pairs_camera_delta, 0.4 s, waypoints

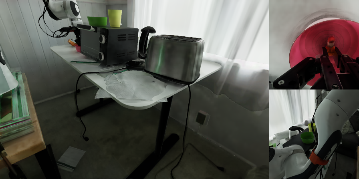R -407 -326 1061, 13 89 44, 28 -46 84, 16. Camera 258, 3 -87 -48

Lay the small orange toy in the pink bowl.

position x=+1 y=+1 z=-2 rotation rx=-0.4 ry=+0.0 rz=-0.1 grip=+15
